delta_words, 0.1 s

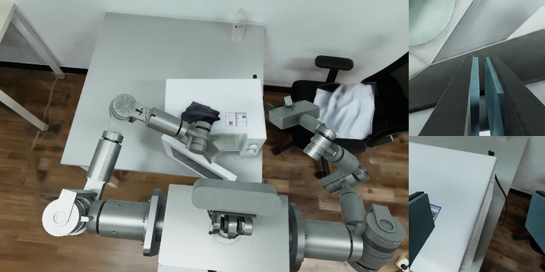R 301 933 502, -29 66 69, 94 6 33, 71. L 6 1074 357, -1 100 4, 64 4 -77, 5. Camera 1063, 1 93 37, 100 -2 0

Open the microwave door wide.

R right 0 open 1 L left 32 up 1 near 28 tipnear 3 cw 6 tipleft 2 close 2
